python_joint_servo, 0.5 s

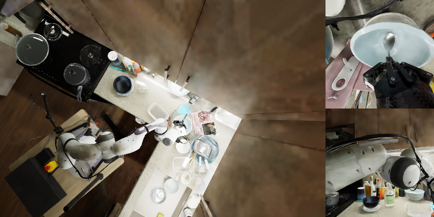R joints -38 67 14 -54 17 149 -65, 801 -418 220, 58 1 -81, -27 95 -18, 9. Camera 692 -266 1555, 4 4 -100, 76 -65 0
arm.servo_j([-0.661, 1.161, 0.248, -0.944, 0.288, 2.592, -1.138])
arm.gripper.move(0.009)

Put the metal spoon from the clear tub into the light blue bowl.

arm.servo_j([-0.632, 1.199, 0.221, -0.885, 0.279, 2.597, -1.105])
arm.gripper.move(0.000)
